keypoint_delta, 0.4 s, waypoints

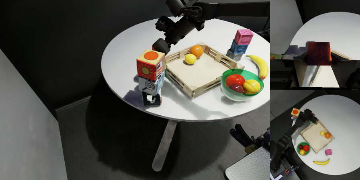R 73 393 624, -52 77 38, 59 0 81, 44. Camera 572, -7 72 69, 100 10 0

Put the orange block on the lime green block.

R495526505504502504497501494
